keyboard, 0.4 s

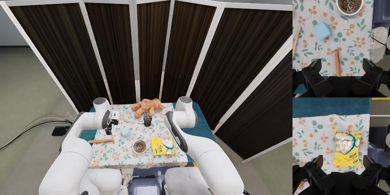R 236 805 459, 1 100 1, 2 1 -100, 85. L -264 811 451, 0 100 2, 2 2 -100, 85. Camera 1131, 1 71 70, 100 -1 0

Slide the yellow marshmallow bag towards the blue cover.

R> a33 f45 s7 L> d16 f44 w30 q8
